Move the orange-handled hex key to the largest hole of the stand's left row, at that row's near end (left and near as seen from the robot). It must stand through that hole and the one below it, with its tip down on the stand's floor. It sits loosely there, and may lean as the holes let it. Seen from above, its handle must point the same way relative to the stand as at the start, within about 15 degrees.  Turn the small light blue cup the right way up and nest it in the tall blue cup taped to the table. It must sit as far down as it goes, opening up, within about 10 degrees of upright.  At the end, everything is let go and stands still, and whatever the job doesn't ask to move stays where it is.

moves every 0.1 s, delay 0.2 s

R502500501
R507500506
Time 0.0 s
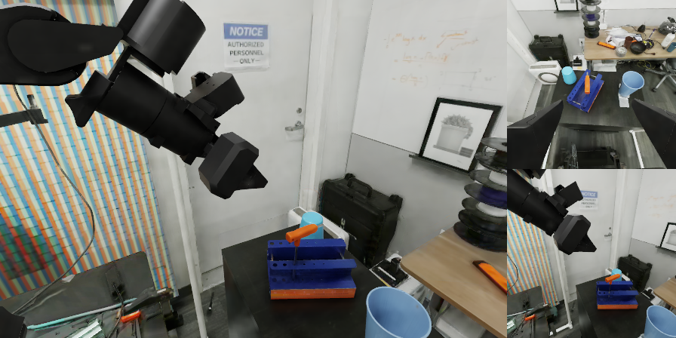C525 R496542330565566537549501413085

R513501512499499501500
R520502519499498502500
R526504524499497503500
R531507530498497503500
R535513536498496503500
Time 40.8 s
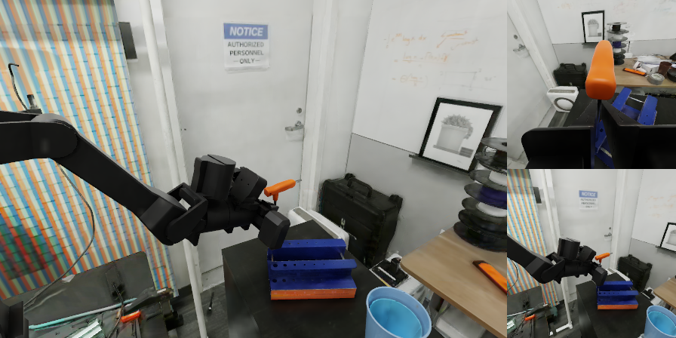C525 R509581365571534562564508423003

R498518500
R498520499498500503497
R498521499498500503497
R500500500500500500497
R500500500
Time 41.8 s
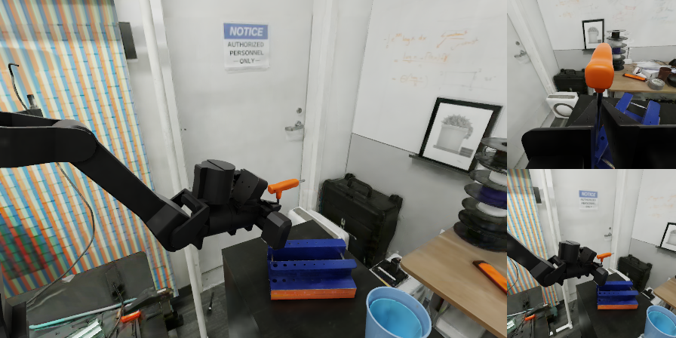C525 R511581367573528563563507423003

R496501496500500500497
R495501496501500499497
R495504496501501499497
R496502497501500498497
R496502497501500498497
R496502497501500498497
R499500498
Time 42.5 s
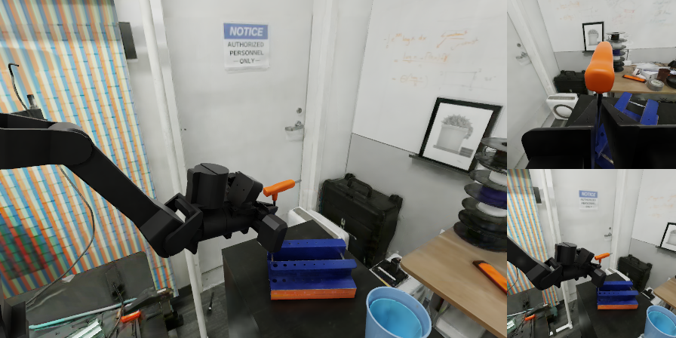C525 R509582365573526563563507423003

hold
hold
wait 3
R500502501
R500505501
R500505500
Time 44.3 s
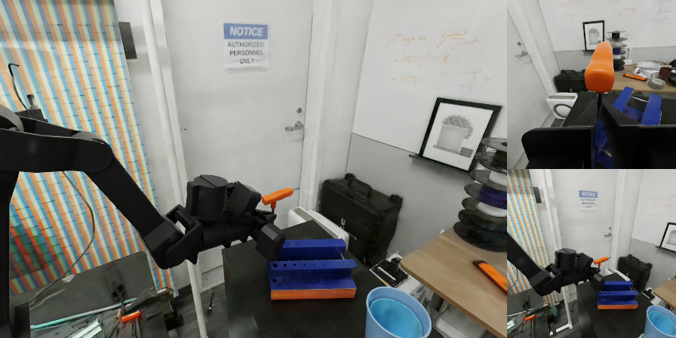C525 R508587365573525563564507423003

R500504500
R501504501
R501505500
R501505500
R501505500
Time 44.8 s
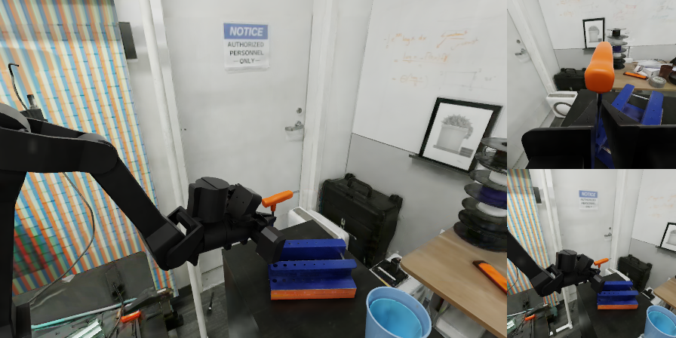C525 R508589366573527563564507423003

R501504500
R500504501
R500503501
R500505500
R500504501
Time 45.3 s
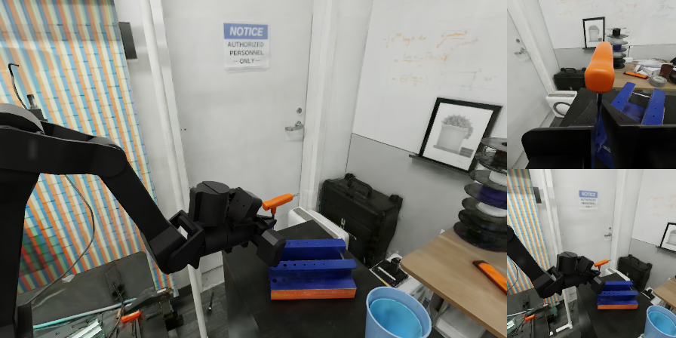C525 R508591366573527563564507423003

R501505500
R500503500
R500503500
R501503500
R501505500
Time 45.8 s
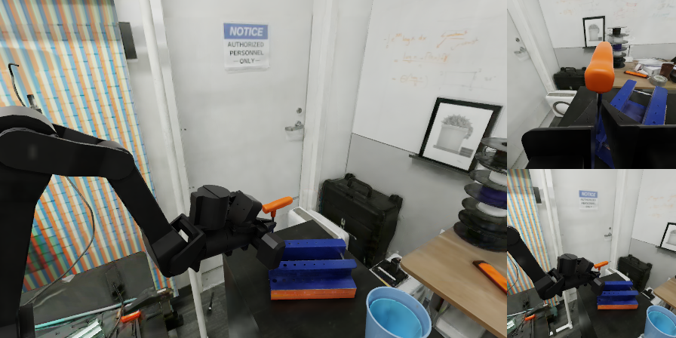C525 R508593366573527563564507423003

R500504501
R500503501
R501504500
R500504500
R500505501
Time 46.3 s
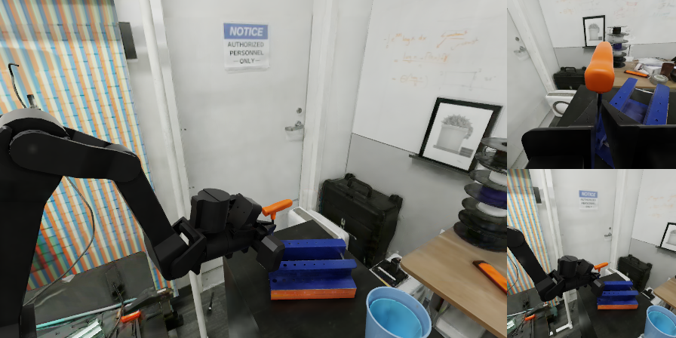C525 R508595366573527563564507423003

R500504500
R501504500
R500505500
R501505500
R500504501
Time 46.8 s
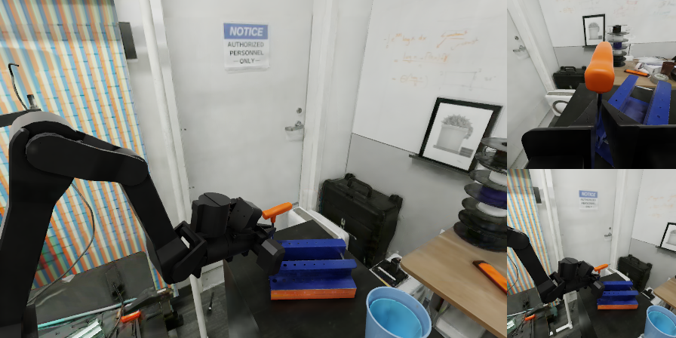C525 R508597366573527563564507423003

R500504501
R501503500
R500505500
R500504501
R500505501
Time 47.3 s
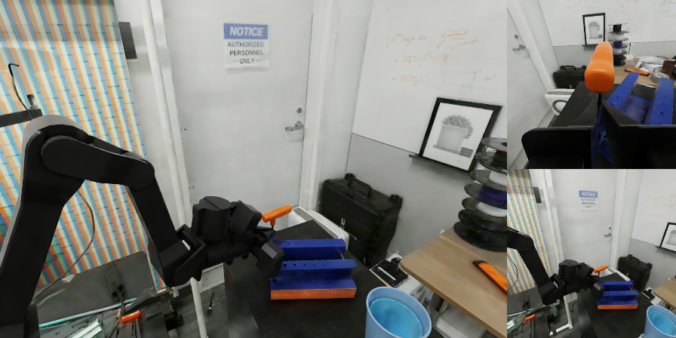C525 R508599367573527563564507423003

R500505500
R500503500
hold
hold
hold
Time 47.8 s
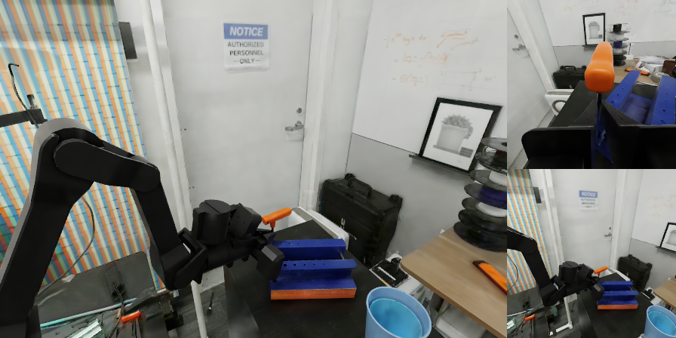C525 R508601367573526563564507423003

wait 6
R500501500500500501529
R500501500500500501529
R488490490499500500539
R476478480500500500518
R468470472500500501524
R466465471500500500515
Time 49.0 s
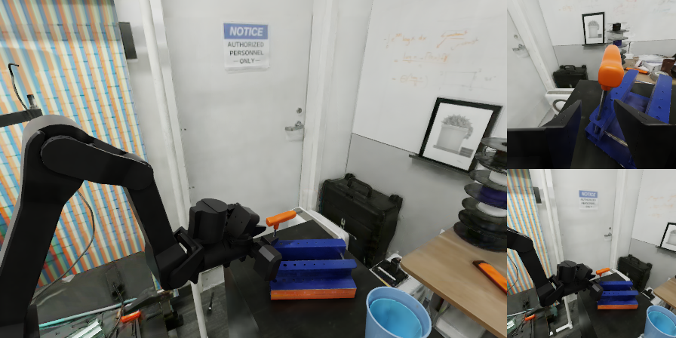C525 R506599364573527563564508423044

R470458473500500500525
R473453477500500500513
R479456482500500500515
R482462484
R490478491
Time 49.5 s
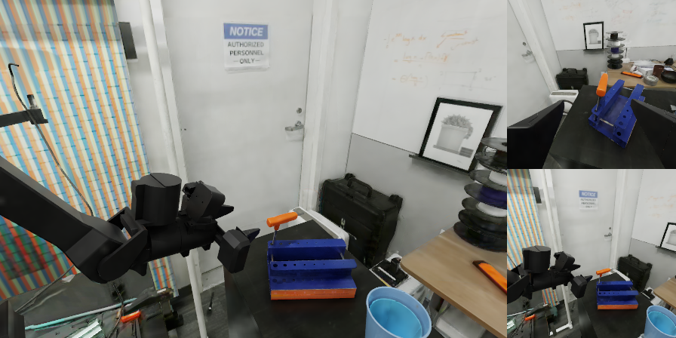C525 R491578352573527563564507423082

R497493498
R500500500
hold
hold
hold
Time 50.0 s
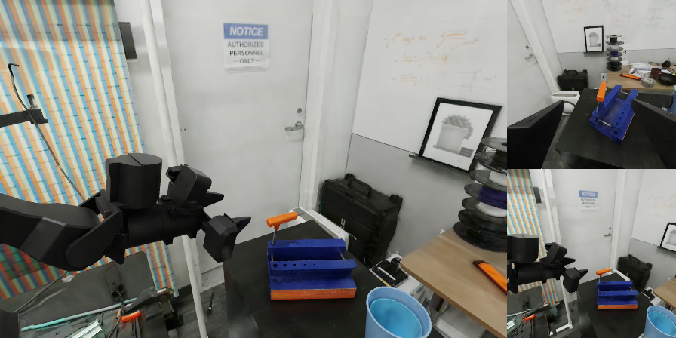C525 R488570349573527563564507423084

hold
hold
hold
hold
hold
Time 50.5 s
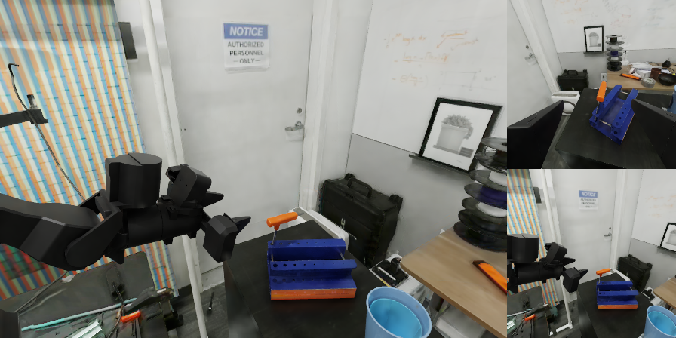C525 R488570349573527563564507423084

hold
hold
hold
hold
hold
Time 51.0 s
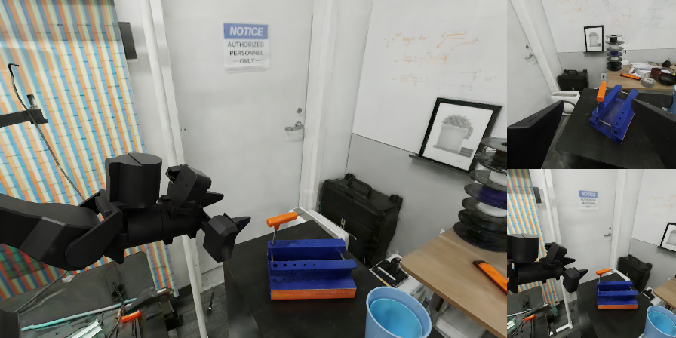C525 R488570349573527563564507423084

hold
hold
hold
hold
hold
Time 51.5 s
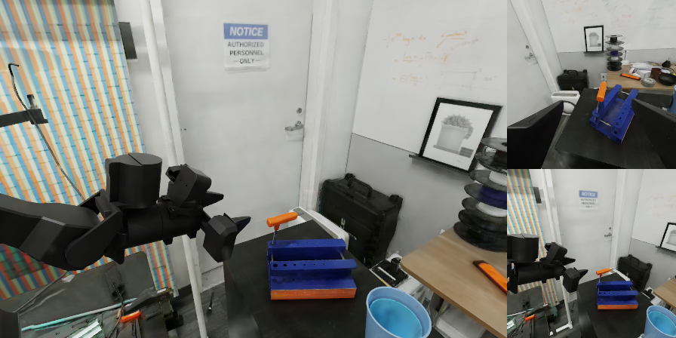C525 R488570349573527563564507423084

done
